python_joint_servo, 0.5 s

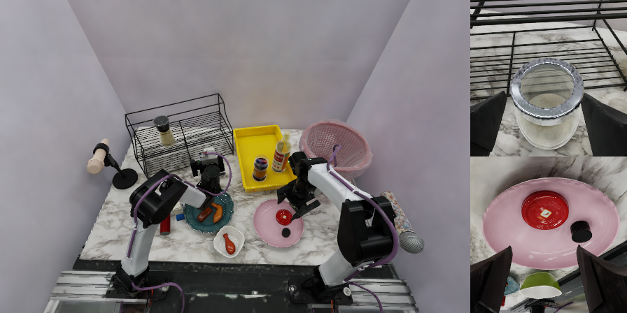R joints 11 94 67 -63 0 70, 260 -219 80, -2 0 -100, -85 -52 2, 77. L joints -35 126 59 63 -53 -3, 488 123 83, 95 30 -4, 30 -95 -1, 87. Camera -104 -24 846, 63 1 -78, 2 -100 0
right.servo_j([0.189, 1.647, 1.176, -1.104, 0.004, 1.214])
right.gripper.move(0.077)
left.servo_j([-0.619, 2.201, 1.035, 1.103, -0.927, -0.049])
left.gripper.move(0.087)

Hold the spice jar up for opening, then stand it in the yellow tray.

left.servo_j([-0.618, 2.316, 1.036, 1.278, -0.895, -0.010])
